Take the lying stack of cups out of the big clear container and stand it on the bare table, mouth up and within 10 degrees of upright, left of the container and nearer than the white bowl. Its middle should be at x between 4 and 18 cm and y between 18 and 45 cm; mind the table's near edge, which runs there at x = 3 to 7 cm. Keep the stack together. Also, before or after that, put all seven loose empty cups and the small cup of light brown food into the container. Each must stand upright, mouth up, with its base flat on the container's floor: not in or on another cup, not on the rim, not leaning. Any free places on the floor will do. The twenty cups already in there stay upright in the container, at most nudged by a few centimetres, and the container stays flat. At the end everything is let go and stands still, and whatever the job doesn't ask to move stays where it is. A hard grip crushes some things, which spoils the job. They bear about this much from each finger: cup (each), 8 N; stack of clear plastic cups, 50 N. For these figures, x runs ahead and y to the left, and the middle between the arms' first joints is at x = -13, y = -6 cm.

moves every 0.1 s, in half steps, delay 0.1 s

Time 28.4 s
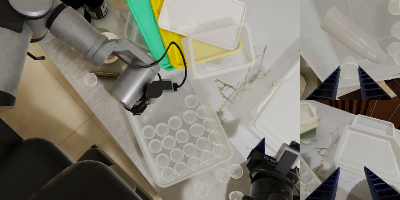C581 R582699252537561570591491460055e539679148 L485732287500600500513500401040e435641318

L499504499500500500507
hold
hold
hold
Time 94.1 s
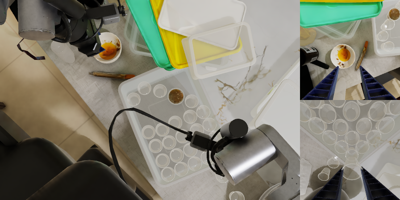C581 R549713247500600500538500592040e568617193 L463700323533594510529500404048e379635306

R457508575504536499500e474520578
R447510579503538500500e467522582
R437512577503540500500e458524585
R428512575503542500500e451526583
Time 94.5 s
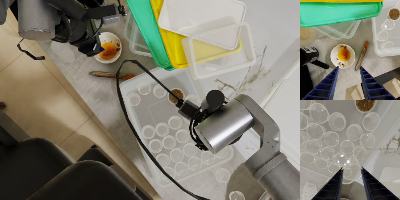C581 R541716260501600502560498580040e564620207 L463700323533594510529500404048e379635306

R422512569501542501500e446526580
R417512563501542501500e440524574
R414512555500540500500e436524567
R412512546499538501500e435524560
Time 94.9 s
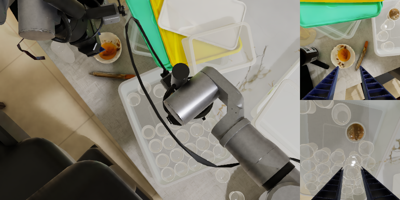C581 R523719275501600502584498554040e552626224 L463700323533594510529500404048e379635306

R415510538500536503500e438520551
R422510528499532501500e443518542
R430508521499528501500e448516535
R441506516499522501500e456512527
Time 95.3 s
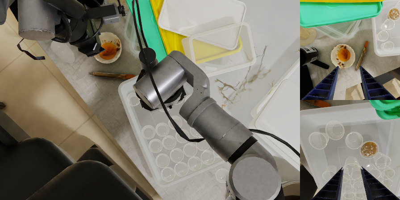C581 R506722281500600501595500531040e540631234 L463700323533594510529500404048e379635306

R459504511500516500500e468508519
R476502506500510500500e480504510
R491498505e491502505
R498498504
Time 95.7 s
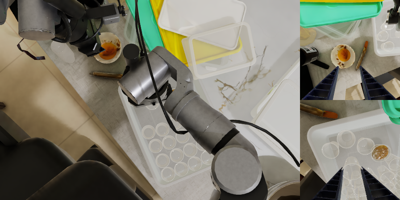C581 R498723283500600500598500522040e534633238 L463700323533594510529500404048e379635306

R499498501
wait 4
R500530500
R500560503
R500566497
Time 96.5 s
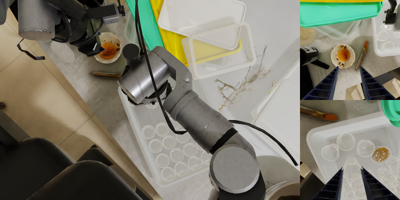C581 R498726284500600501598500522040e533634238 L463700323533594510529500404048e379635306

R503542497
R503524497
R501512499500500500514
R500504500500500500507
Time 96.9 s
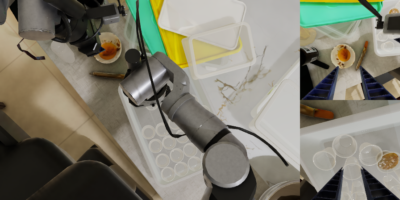C581 R498733284500600500598500521042e531639238 L463700323533594510529500404048e379635306

hold
hold
hold
hold
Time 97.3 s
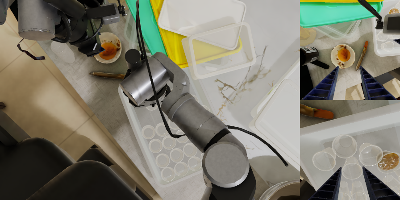C581 R498734284500600500598500521048e532638238 L463700323533594510529500404048e379635306

hold
R501472499
R501442499
R501430504
R498438504
R499442501
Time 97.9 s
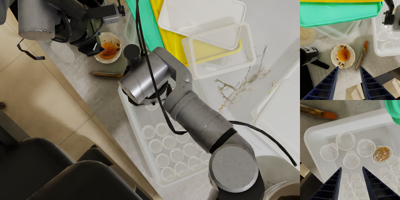C581 R498724283500600500598500521048e534633238 L463700323533594510529500404048e379635306

R500442503
R518434484500500500507
R533426465500500500507
R524454475501500499505
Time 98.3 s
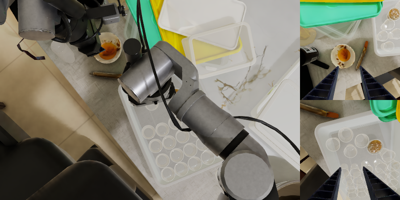C581 R501712281500600499598500521051e537627236 L463700323533594510529500404048e379635306

R503486494
hold
hold
hold
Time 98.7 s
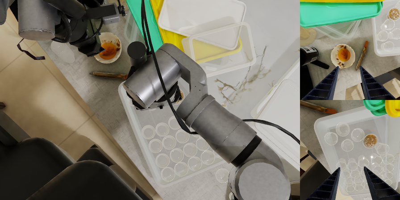C581 R502708279500600500598500521054e541624234 L463700323533594510529500404048e379635306

R506498500e504500496
R520502498501494501500e515500489
R543508493501490501500e532502476
R564516487503486500500e547506465
R580520478504482502500e557506450
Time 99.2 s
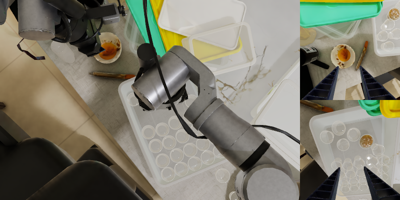C581 R508709278500600502596500527054e545624230 L463700323533594510529500404048e379635306

R592524464504480502500e565506438
R602530452503478500500e567508425
R605534436503474500500e566508415
R606536424501472499500e563508404
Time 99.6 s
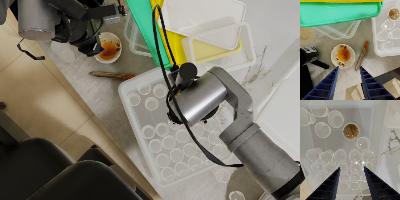C581 R528713272499600505590499543054e557625217 L463700323533594510529500404048e379635306

R601536406500470497500e555506395
R593536395499468499500e547502389
R583534383496468498500e537498384
R570532378496470498500e525494385
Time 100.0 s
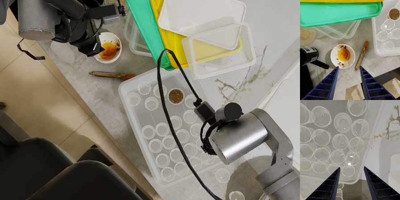C581 R549720253499600506578497563054e568625195 L463700323533594510529500404048e379635306

R556526378496470498500e515490386
R545522377496470498500e504486393
R529516384494472500500e496482401
R519512393494476500500e491482413
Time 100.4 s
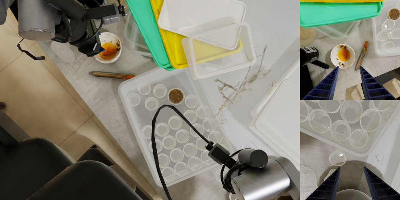C581 R561725229500600504561497579054e571623173 L463700323533594510529500404048e379635306

R511508408496478501500e487482427
R506506424496482501500e487484441
R501504445496488501500e489488461
R497502467497494500500e494492479
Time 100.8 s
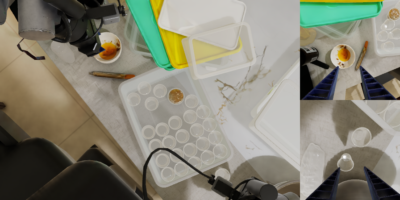C581 R564726212500600501548499588054e569619159 L463700323533594510529500404048e379635306

R499500484e496496490
R497500494
hold
hold
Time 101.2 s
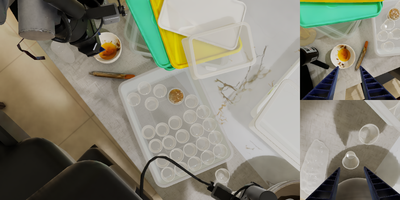C581 R564726210500600500546500589054e568619157 L463700323533594510529500404048e379635306

hold
R499532496500500500495
R497560494500500500495
R495556491
R497526494499502501495
R500506497499502501495
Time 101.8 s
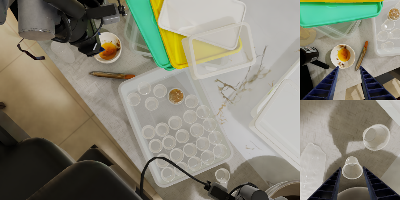C581 R563734209500600500546500589049e569623159 L463700323533594510529500404048e379635306

R500502500500500500495
R500502500500500500495
R499500499500500500495
R499500499499500501495
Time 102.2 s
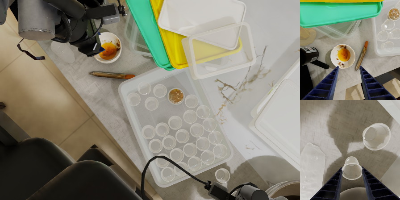C581 R564735209500600500547500588042e569623160 L463700323533594510529500404048e379635306

R499500499500500500495
R500500500500500500495
R500500500500500500495
R501500499500500500495
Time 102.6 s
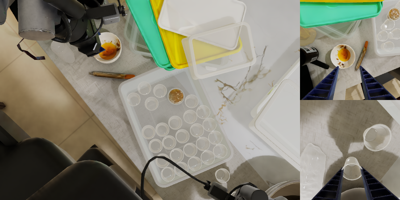C581 R563735209500600500547500588040e569623159 L463700323533594510529500404048e379635306

R501484499500500500508
R500468500
R503460506
R503460506
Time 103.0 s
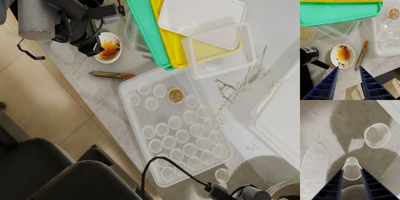C581 R563731208499600499547501588040e569621159 L463700323533594510529500404048e379635306

R483454529
R464448552
R453446567
R455446563
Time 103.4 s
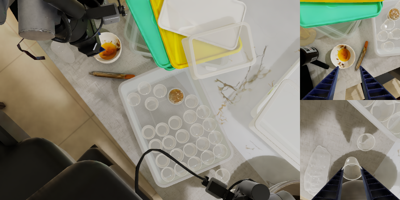C581 R559724213499600499548501588040e569619160 L463700323533594510529500404048e379635306

R455446563
R456444565
R476466541
R495488518
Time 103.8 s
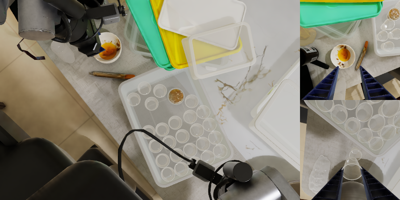C581 R549712225499600499547501588040e571618172 L463700323533594510529500404048e379635306

hold
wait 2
R500500508e501502507
R497502527501508499500e502508526
R492508551503518500500e501516551
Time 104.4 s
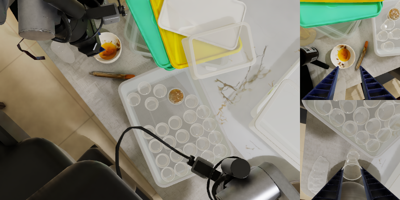C581 R549712227500600500548500588040e571618175 L463700323533594510529500404048e379635306

R484512574503524500500e498522575
R474516592503530500500e492528595
R458518604501534501500e481532610
R445518608501536501500e468534616
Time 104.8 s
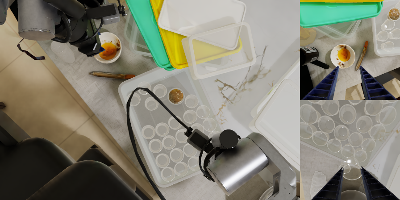C581 R544715243500600501564499577040e569623191 L463700323533594510529500404048e379635306

R432518609501538501500e456534617
R419518601500540500500e444534614
R410518591500538500500e433532605
R406516578500536500500e430526592
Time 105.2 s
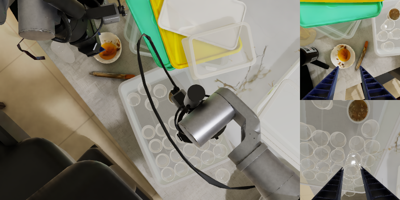C581 R529719264500600501584499555040e560630214 L463700323533594510529500404048e379635306

R413514562499532501500e430522578
R423510546499526501500e438518560
R441508533499520499500e450514543
R462504518499512499500e466508526
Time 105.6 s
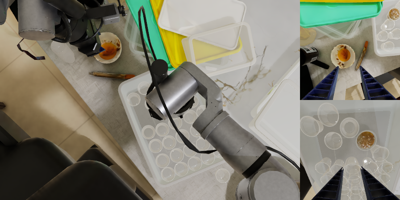C581 R512722275500600500593500536040e547634228 L463700323533594510529500404048e379635306

R486500508e487502509
hold
hold
hold
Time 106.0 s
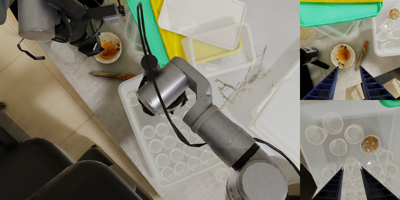C581 R509723277500600500595500532040e544636231 L463700323533594510529500404048e379635306

hold
R500530500
R501560501
R503568494
R503544494
R502524496
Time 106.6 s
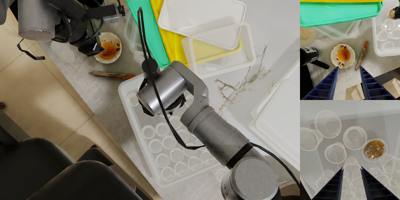C581 R509731278500600500595500532040e542640231 L463700323533594510529500404048e379635306

R501512499500500500514
R500506497500500500507
R500504497
R500504497
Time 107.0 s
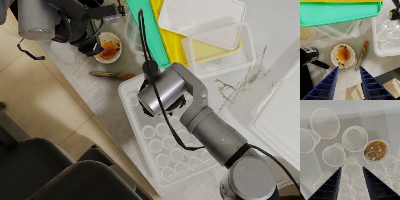C581 R509733278500600500595500532049e542641231 L463700323533594510529500404048e379635306

hold
hold
hold
R500458500
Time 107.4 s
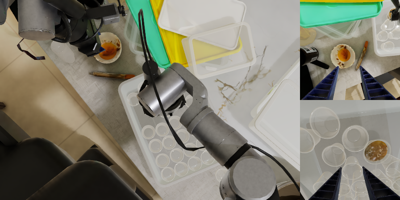C581 R509734277500600500595500532047e542641231 L463700323533594510529500404048e379635306

R500416500
R520412487503498500508
R540436461501498501508
R549448447500500500505
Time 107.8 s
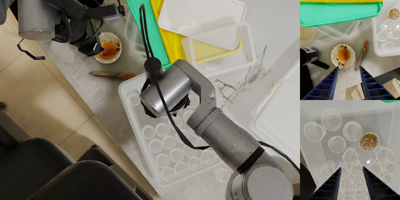C581 R510722276500600500595500532050e546635230 L463700323533594510529500404048e379635306

R545446448
R545444448
R547444448
R527466470
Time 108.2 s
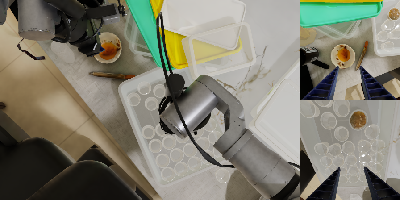C581 R521712264500600500595500532054e557628218 L463700323533594510529500404048e379635306

R507488493
hold
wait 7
R509506495500502500500e506504492
R533520480501512501500e521512464
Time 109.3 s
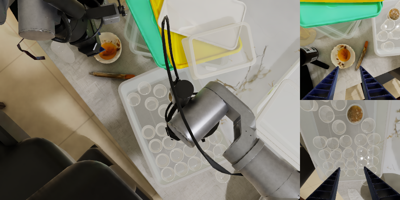C581 R524708260500600500595500532054e561626212 L463700323533594510529500404048e379635306

R566538453501524504500e540520425
R588552424501530504500e547524394
R596560401500534503500e543524376
R591560383497534500500e531518371
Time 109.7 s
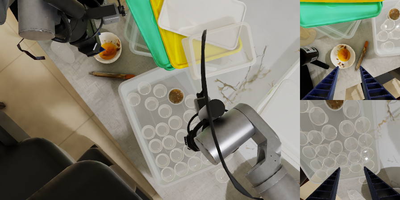C581 R539715251498600503599501516054e567628198 L463700323533594510529500404048e379635306

R577550380496530498500e519508382
R554538396494524500500e508500405
R531524431496514498500e501498442
R511512471497506500500e501500477
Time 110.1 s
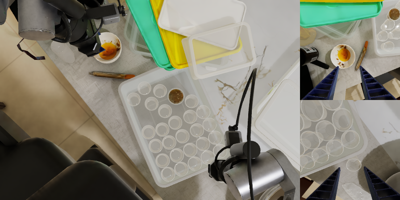C581 R553724230500600501600500497054e571630177 L463700323533594510529500404048e379635306

R499504490
R500502494
R500502497
R500502497
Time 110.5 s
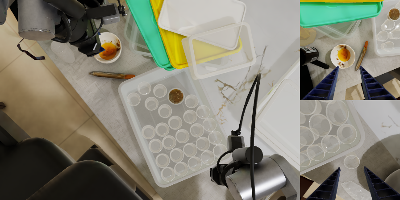C581 R554725228500600500600500495054e571630175 L463700323533594510529500404048e379635306

R500502497
R500502497
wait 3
R499524496
R499546493
R499552493500500500495
R500546497500500500495
R499526499500500500495
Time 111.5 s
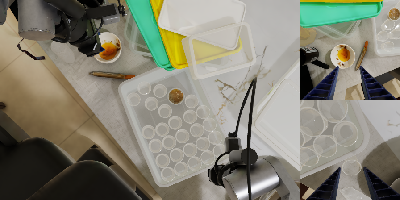C581 R554733227500600500600500495052e571634175 L463700323533594510529500404048e379635306

R499508501500500500495
R500500503500500500495
R500500503500500500495
R501498501500500500495
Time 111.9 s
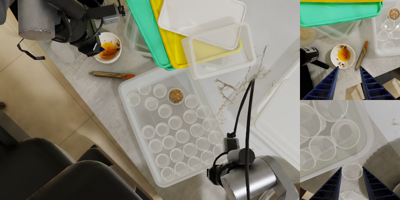C581 R554735227500600500600500495045e571635175 L463700323533594510529500404048e379635306

R501498501500500500495
R501498501500500500495
R501498501501500499495
R501498501501500499495
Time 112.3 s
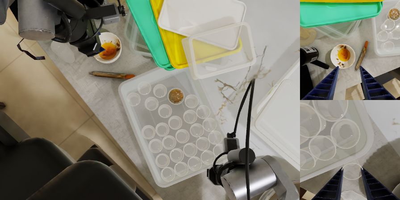C581 R554735226500600500600500495040e571635176 L463700323533594510529500404048e379635306

R499500501500500500495
R500484500500500500508
R500468500
R503442503
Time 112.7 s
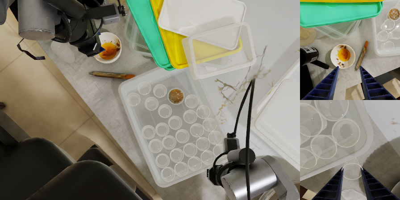C581 R554733226500600499600500495040e571634175 L463700323533594510529500404048e379635306

R500424503
R481418520
R460424534
R471456527
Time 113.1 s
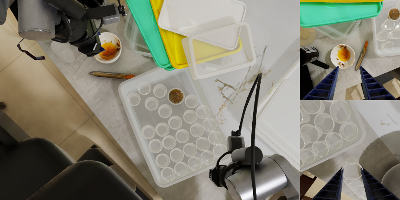C581 R551719228500600499600500494040e571628175 L463700323533594510529500404048e379635306

R493486510
hold
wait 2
R495502507500502500500e500502506
R485504525501506501500e499508525
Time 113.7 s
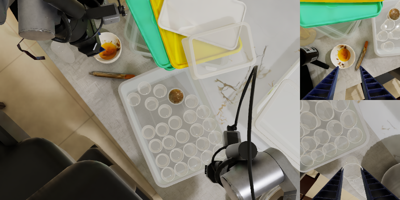C581 R549715230500600500600500495040e571626177 L463700323533594510529500404048e379635306

R470508550503512503500e497516549
R453512570503516503500e491520573
R436514584501520504500e483522594
R421514592501522504500e472522605
